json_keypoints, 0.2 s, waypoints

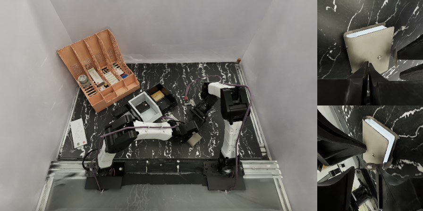R 213 -178 59, -52 62 -58, 42 -40 -81, 37. L 172 -136 38, 46 -25 -85, 55 -68 49, 0. Camera -182 10 962, 51 1 -86, 0 -100 -2
{"right": {"points": [275.7, -252.4, 128.3, 200.8, -166.1, 82.0, 224.6, -188.9, 35.8]}, "left": {"points": [117.4, -105.8, 140.1, 177.9, -142.5, 42.7, 166.9, -129.0, 32.9]}}

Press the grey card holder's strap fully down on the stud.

{"right": {"points": [261.1, -241.5, 128.3, 186.2, -153.3, 85.4, 209.4, -176.1, 37.3]}, "left": {"points": [118.2, -105.3, 135.8, 179.1, -139.7, 37.8, 168.0, -126.1, 28.2]}}
